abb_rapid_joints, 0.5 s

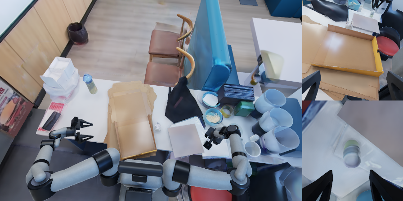R joints -73 93 -76 -96 -31 -56 -49, 283 -428 100, 1 0 -100, 59 81 0, 48. L joints -60 124 -81 -110 77 -23 -89, 226 338 228, 26 -91 -33, -91 -35 24, 89. Camera -101 -42 1186, 51 3 -86, 9 -100 1
T_ROB_R: MoveAbsJ [-72.6,93.5,-75.7,-96.2,-30.9,-55.7,-48.8], vmax, fine, tool0;
T_ROB_R: g_MoveTo 48.3;
T_ROB_L: MoveAbsJ [-59.7,123.5,-80.9,-109.7,77.0,-23.3,-88.8], vmax, fine, tool0;
T_ROB_L: g_MoveTo 89.5;

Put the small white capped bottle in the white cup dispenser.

T_ROB_R: MoveAbsJ [-70.3,92.3,-76.7,-96.4,-34.5,-53.4,-45.3], vmax, fine, tool0;
T_ROB_R: g_MoveTo 50.0;
T_ROB_L: g_MoveTo 89.7;
